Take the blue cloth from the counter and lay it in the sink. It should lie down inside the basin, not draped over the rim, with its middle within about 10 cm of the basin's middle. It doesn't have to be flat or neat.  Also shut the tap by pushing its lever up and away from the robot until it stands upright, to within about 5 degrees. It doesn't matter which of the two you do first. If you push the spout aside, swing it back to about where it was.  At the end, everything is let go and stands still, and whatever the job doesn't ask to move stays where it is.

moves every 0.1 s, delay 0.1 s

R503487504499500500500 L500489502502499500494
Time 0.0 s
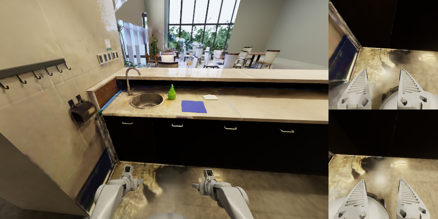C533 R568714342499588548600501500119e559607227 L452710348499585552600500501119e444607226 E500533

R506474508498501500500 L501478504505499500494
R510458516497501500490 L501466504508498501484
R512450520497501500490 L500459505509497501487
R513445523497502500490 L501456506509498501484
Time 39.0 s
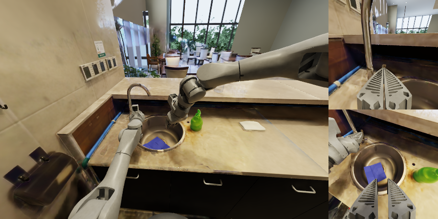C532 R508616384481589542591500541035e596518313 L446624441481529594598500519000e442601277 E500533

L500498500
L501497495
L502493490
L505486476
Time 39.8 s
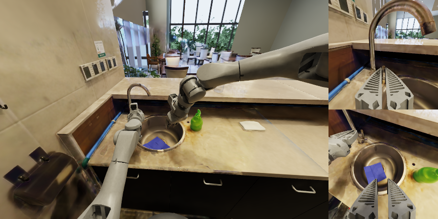C533 R508616384481589542591500541035e596518313 L449612426482529594598499519021e443605267 E500533

L501498490500499501505
L499502498
hold
hold
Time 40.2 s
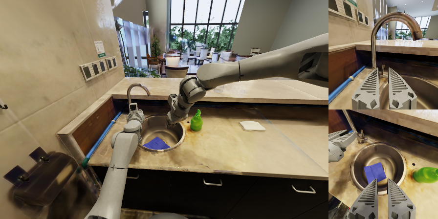C533 R508616384481589542591500541035e596518313 L450610421482529594598500519034e444607263 E500533

hold
hold
hold
hold
hold
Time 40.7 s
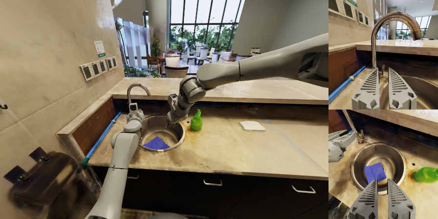C533 R508616384481589542591500541035e596518313 L450610421481529594598500520034e444607263 E500533

hold
hold
hold
hold
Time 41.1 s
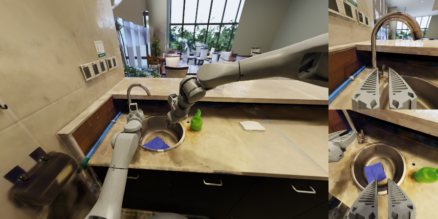C533 R508616384481589542591500541035e596518313 L450610421481529594598500520034e444607263 E500533

hold
hold
hold
hold
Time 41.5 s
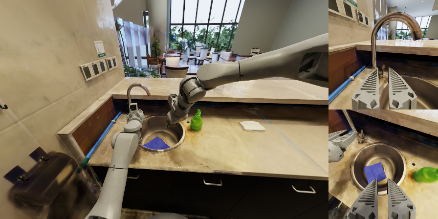C533 R508616384481589542591500541035e596518313 L450610421481529594598500520034e444607263 E500533

hold
hold
hold
hold
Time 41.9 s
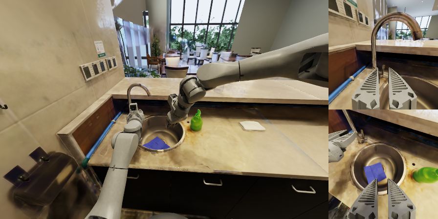C533 R508616384481589542591500541035e596518313 L450610421481529594598500520034e444607263 E500533

done
